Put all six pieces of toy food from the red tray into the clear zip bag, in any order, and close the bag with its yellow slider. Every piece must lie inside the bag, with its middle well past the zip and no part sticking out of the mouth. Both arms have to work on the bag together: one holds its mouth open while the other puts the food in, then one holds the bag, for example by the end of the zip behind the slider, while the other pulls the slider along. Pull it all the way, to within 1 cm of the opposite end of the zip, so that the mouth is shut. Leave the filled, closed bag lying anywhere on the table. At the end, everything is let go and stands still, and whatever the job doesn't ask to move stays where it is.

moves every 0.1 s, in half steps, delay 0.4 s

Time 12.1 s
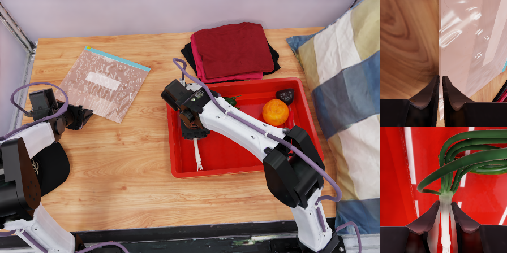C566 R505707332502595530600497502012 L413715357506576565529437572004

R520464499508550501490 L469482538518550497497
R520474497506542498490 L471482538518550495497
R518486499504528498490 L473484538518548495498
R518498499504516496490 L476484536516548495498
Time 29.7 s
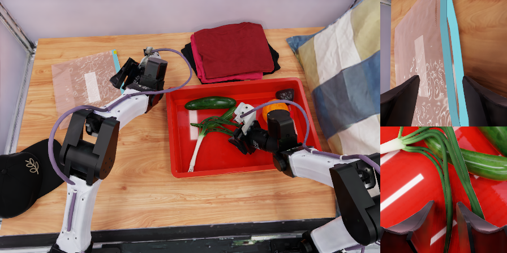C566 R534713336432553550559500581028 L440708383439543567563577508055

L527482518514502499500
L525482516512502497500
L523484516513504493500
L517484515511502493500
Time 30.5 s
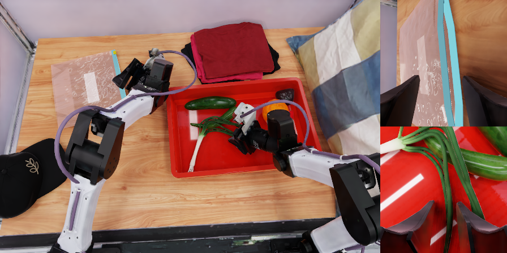C566 R534713336432553550559500581028 L443707383438540568560579509055

L494488502
L496488502
L496490500
L498490500
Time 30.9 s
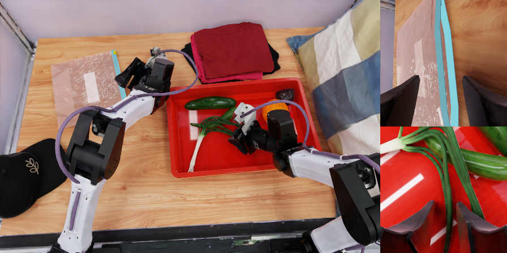C566 R534713336432553550559500581028 L444707384439540569562578510055

L498492500
L498492500
L498492498
L498494498
L498496498
L498496498
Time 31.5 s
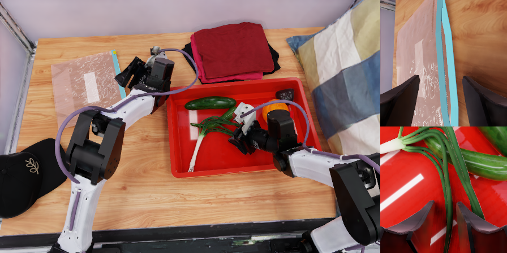C566 R534713336432553550559500581028 L444707385440539569563577511055

L498496498
L498494498
L498494498
L498494500
L498494500
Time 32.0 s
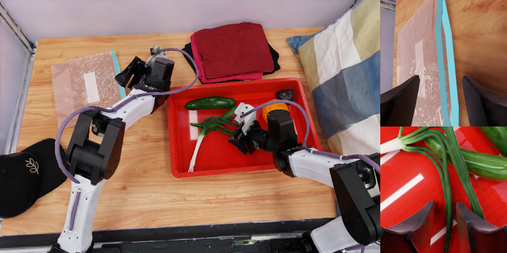C566 R534713336432553550559500581028 L444707384440540569563577510055

L498494500
L490494497
L484496495
L476498492
L473498490
L472496494
L472494496
L474494498
L474498496
L474498496
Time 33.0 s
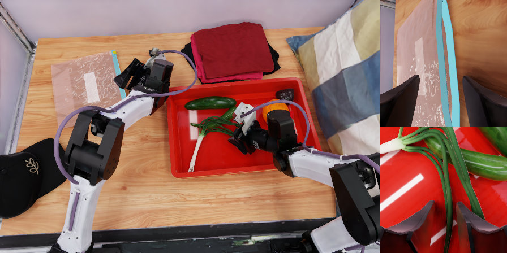C566 R534713336432553550559500581028 L442707383439540568562578510055

L478500499
L484498499
L490498501
L492498501
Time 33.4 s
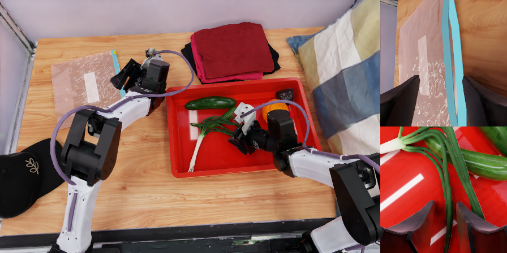C566 R534713336432553550559500581028 L439707382438539568562578512055

L492500501
L492500501
L494500502
L496500502
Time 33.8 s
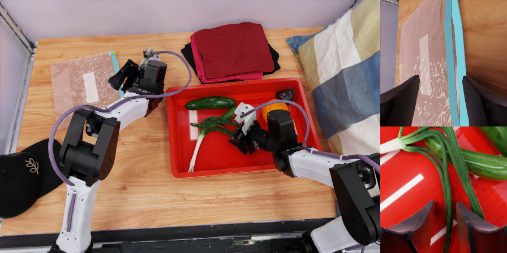C566 R534713336432553550559500581028 L438707382438539568561578512055

hold
hold
hold
hold
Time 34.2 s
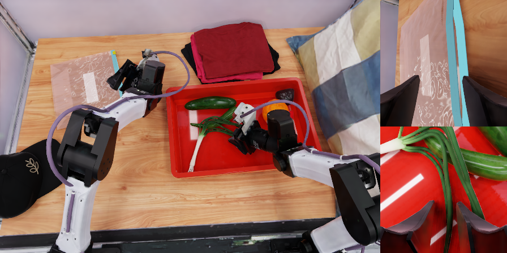C566 R534713336432553550559500581028 L437707382439539569562577511055

hold
L498504498
L496506498
L494508498
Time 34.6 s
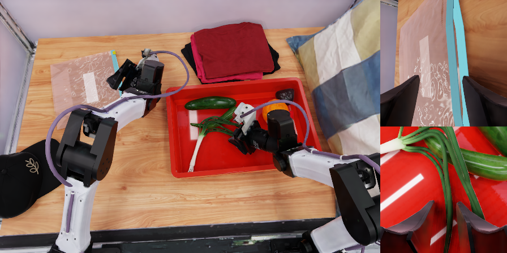C566 R534713336432553550559500581028 L437707382439539569563577511055

L492510499
L490512499
L488514497
L486514495
L486514495
L484514493
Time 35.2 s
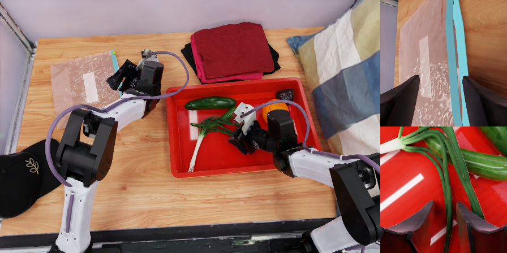C566 R534713336432553550559500581028 L437707382439539570563577512055

L482514493
L482514493
L482514493
L486514493
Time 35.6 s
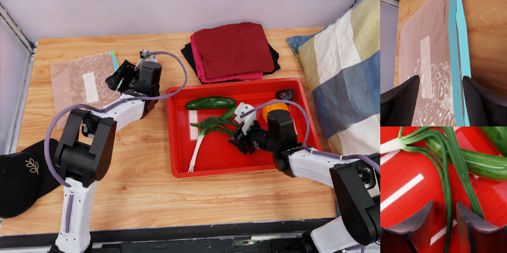C566 R534713336432553550559500581028 L435707382439538570563577513055

L490514495
L492514495
L494514496
L494514496
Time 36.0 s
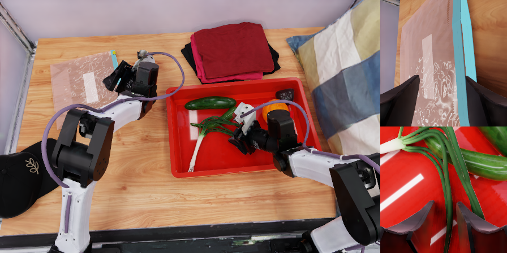C566 R534713336432553550559500581028 L434707381439538570563577513055

L494514496
L494514496
L496514496
L496514496
L498514496
L498512496
L498512496
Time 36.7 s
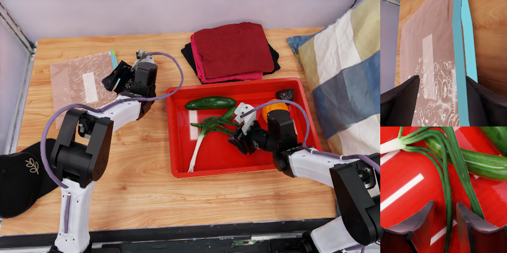C566 R534713336432553550559500581028 L433707381439538570563577513056

L498512496
L498512496
L498512496
L498512496
L498510496
L498510496
L498510496
L498510496
L500510496
L498510496
L498508496
L498510496
L498508496
L500508496
L500508496
L500508496
L498508496
L500508498
R500500500500500500473 L500506498498500502486
R500500500498500500473 L500504498498500502486
R500502500498500500483 L500502498498500500476
L502492506504500500486
L503488508506500498476
L505480514510500497485
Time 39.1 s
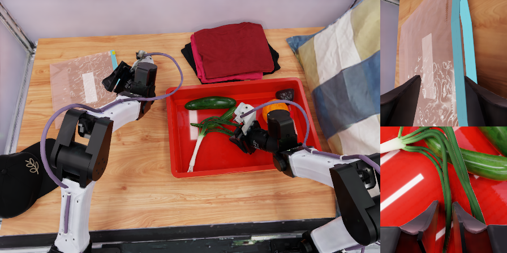C566 R534713336432553550559500581005 L433708380439540569562578510040

L507476516512500497475
L509464523516500497485
L511466523516500495491
L514464525518500495500
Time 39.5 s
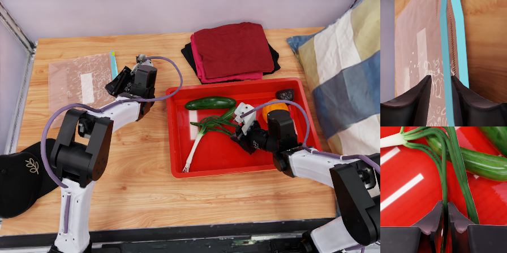C566 R534713336432553550559500581005 L432711378439543567561579506015

L514460527520500495500
L514458529520500495500
L512460529520500495499
L512460527520500495499
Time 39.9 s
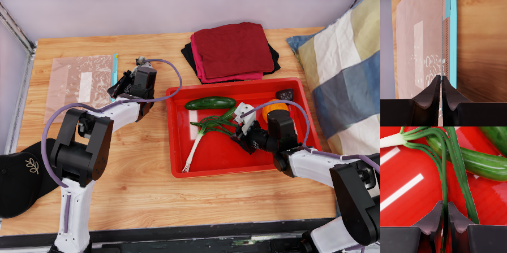C566 R534713336432553550559500581005 L431712377438544566560580504001

L512462525518500495499
L511466521514500497499
L507472515510500497499
L505480508506500498499
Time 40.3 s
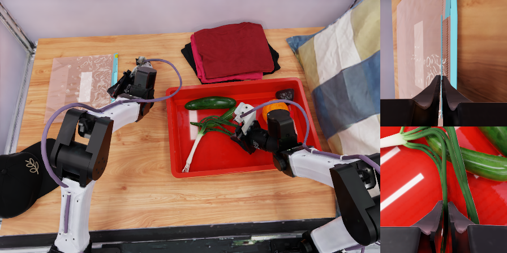C566 R534713336432554550559500581005 L432711379439542567561579506002

L502488500
L502490498
L500492498
L500492498
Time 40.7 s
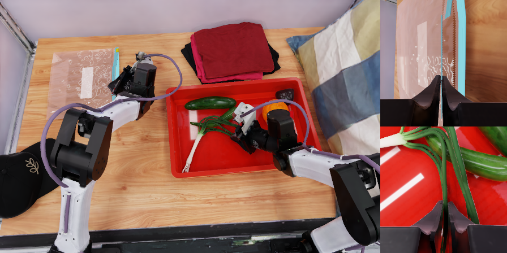C566 R534713336432554550559500581005 L432708381439540569563577510002

L498492498
L498492498
L498492498
L500492498
L500492498
L498494498
L498494498
L498496498
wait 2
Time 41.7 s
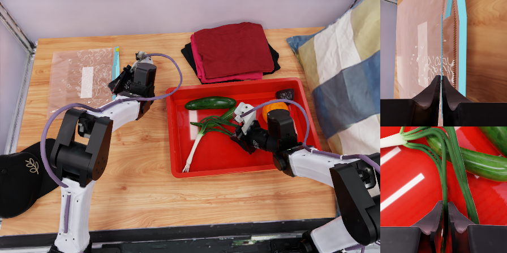C566 R534713336432554549559501581005 L432708381439539569563577511002

L500504498
L500504498
L500504498
hold
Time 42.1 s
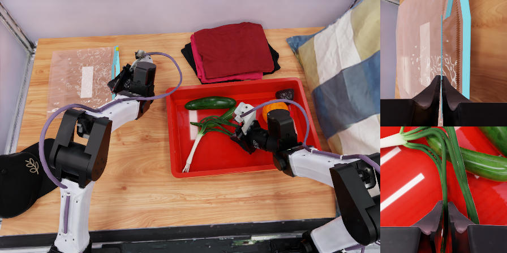C566 R534713336432554549559501581005 L432707381439539569563577511002

hold
hold
hold
R502480500 L500494498503500488499
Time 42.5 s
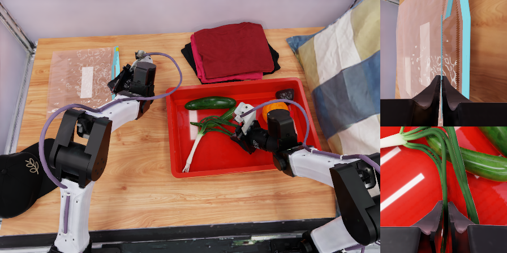C566 R534713336432554549559501581005 L432707381439539569562577511002

R504462498 L502486494506500474499
R506442498 L505480492509500462499
R508426501 L509474491511502455499
R505406512512500503496 L507478484509502451499
R500390526520500505496 L505488478505502448499
R496378536526500508496 L510492467501508450499
R493376538526500508496 L515488457497516452499
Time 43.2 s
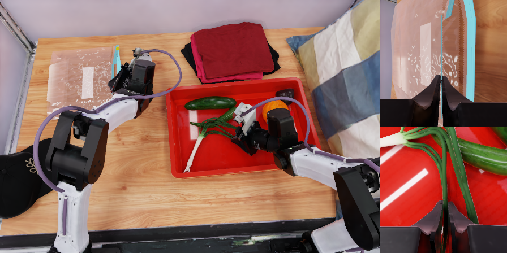C566 R536713332433559544559506581005 L434702380443543571571569515002

R487376537526502506496 L522480445497522456499
R484378535526506504496 L528468442499526456499
R478378535526516500496 L532464440499528456499
R474378536526528494496 L536468440499530456499
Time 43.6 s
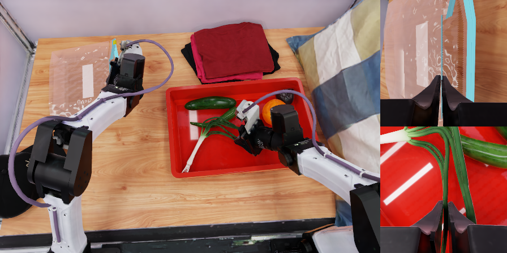C566 R536705331434561543559508580005 L434696376454550573584552517002

R467376540527536490496 L540476439497530458499
R467376544529542488496 L544486437495530460499
R471376546529548488496 L553496433492530465499
R475376546529550488496 L559500434490530471499
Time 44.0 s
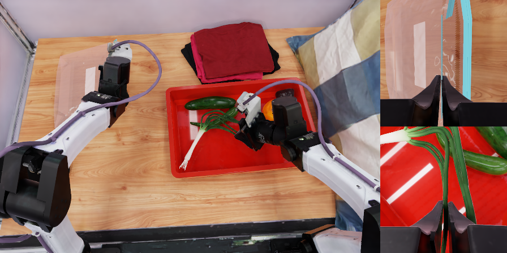C566 R533695330437564545563506578005 L436685366474555579594533509002

R477376547527552490496 L563506432489530477499
R477378547527554490496 L573510431489532481499
R479392545525552490496 L575516431489530483499
R483402539523548491496 L572520437489528485499
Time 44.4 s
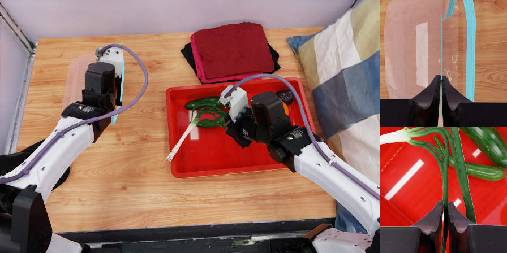C566 R525684331451568555573498568005 L441678356490557582598519499001

R492408536522544493496 L562520448489524487499
R500420534524534500496 L544524465491518489499
R506430532524526504496 L538526472491516491499
R508438531524518508496 L536526474491516491499
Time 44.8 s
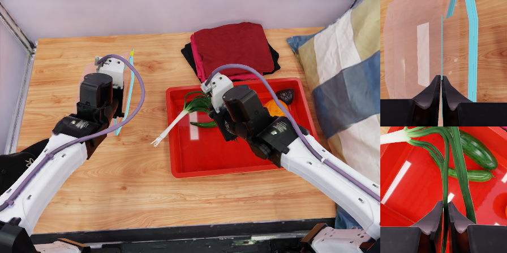C566 R520676332466571562582490556005 L448676348501557582598514489001

R502438532525514510496 L536524472491516491499
R494434534527510512496 L536522474491514491499
R492432536527508512496 L534522476493514491499
R488434533525506514496 L532524478492514493499
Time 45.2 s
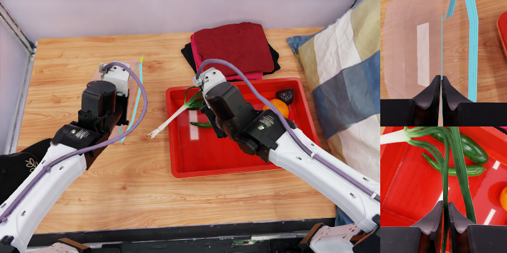C566 R521674332478573564587485548005 L452675343507558581598510484001

R486440527523504514496 L532526478492514493499
R487456519517502511496 L531524480492514493499
R491470511511500509496 L529524484492512493499
R494482506508500507496 L525524490492510495499
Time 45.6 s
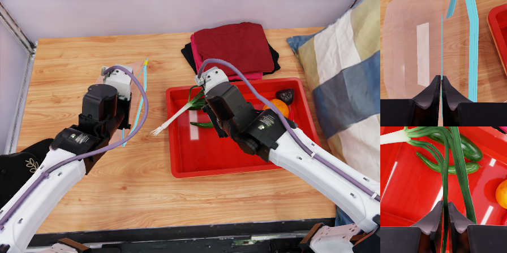C566 R522671334480571568588483544005 L454675341510558581598509481001

R496494502 L521526491492510495499
L518526493492508495499
R500506498 L518526493492508495499
R500510496 L518526493492508495499
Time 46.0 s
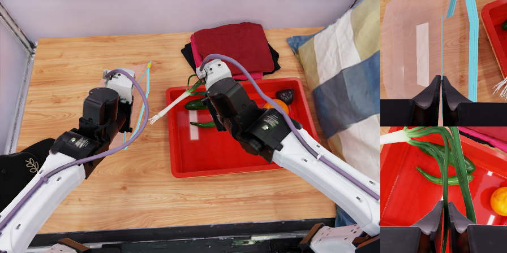C566 R520666336478564573589484542005 L456675339512558580598508480001

R502510496 L516524495494508498499
R502510496 L512518499494506498499
R502510496 L508514503
R502510496 L504508504
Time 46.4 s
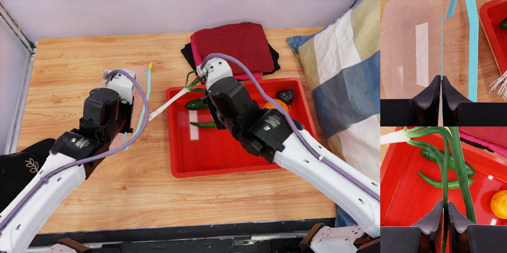C566 R520665337477562575590484541005 L456675339514559580597506478001

R502510496 L502506504
R502510496 L500502504
R502510496 L498498504
R502508496 L498496504
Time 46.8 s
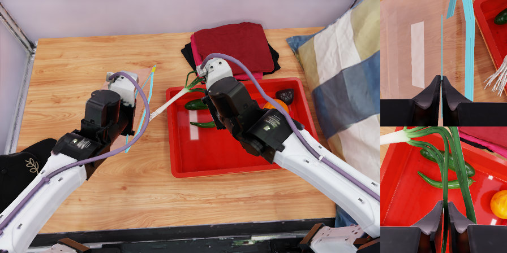C566 R520665337477562575590484541005 L458678338517561577597505475001

R500506498 L498496504
L498496504
L498496504
L500496504
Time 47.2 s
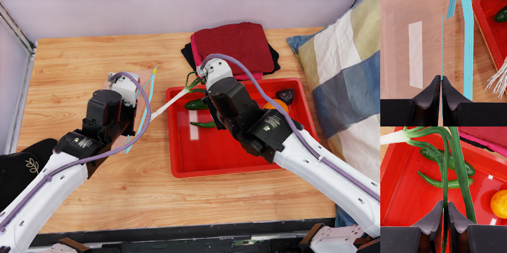C566 R520665336477563574590484541005 L458678338517561577597504475001

L500496504
L500496504
L498494504
L500494502
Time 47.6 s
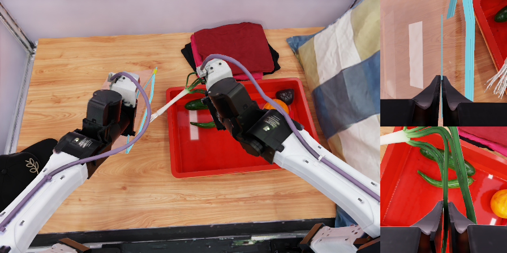C566 R520665336477563574590484541005 L458678338517561577597504475001

L500494502
L500494502
L498494502
L500496502
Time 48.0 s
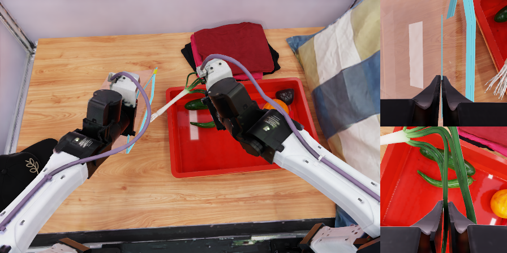C566 R520665336477563574590484541005 L458678338517561577597504475001

L502494502
L502496502
L500496502
L500496502
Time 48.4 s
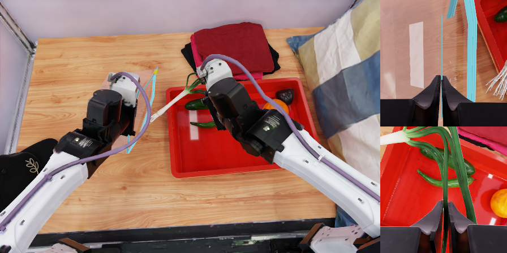C566 R520666336477563574590484541005 L458678338517561577597504475001

L500496502
L502496500
hold
hold
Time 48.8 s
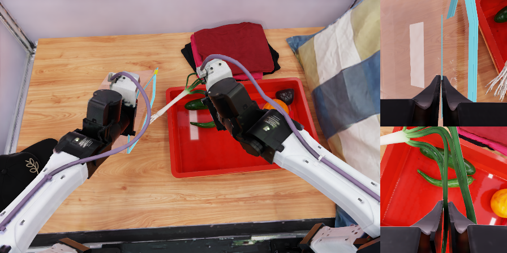C566 R520666336477563574590484542005 L458678338517561577597504475001

hold
hold
R488494503
R478490507
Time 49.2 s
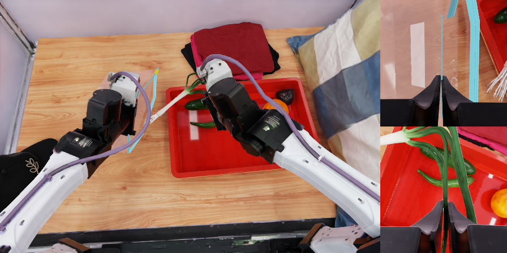C566 R520666336477563574590484542005 L458678338517561577597504475001

R469494508
R469496512
R475506510
R477514514
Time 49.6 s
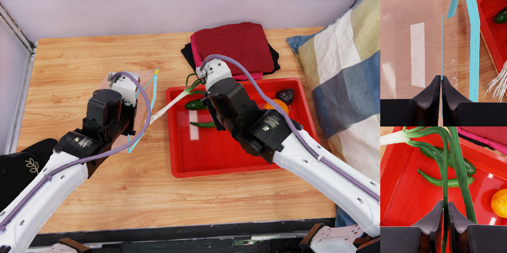C566 R519667336477564573589484543005 L458678338517561577597504475001

R475514516506504502496
R473516520508506505496
R468516522508506505496
R464516522508506505496
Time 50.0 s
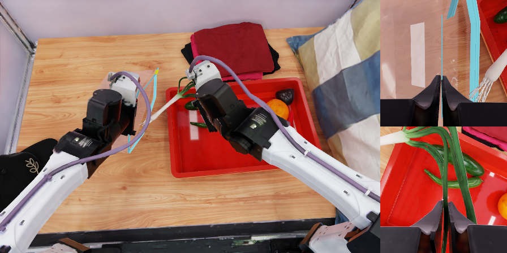C566 R514670336476567571588484545005 L458678338517561577597504475001

R461514519508506503496
R459510519508506503496
R454502521510504505496
R452496523512504507496
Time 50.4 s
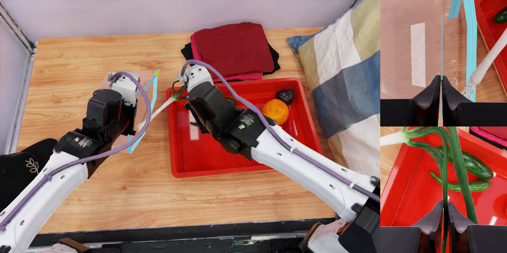C566 R509675337476567570588484545005 L458678338517561577597504475001

R452492523511502509496
R452494521510502507496
R452494523510500507496
R452494525510500507496
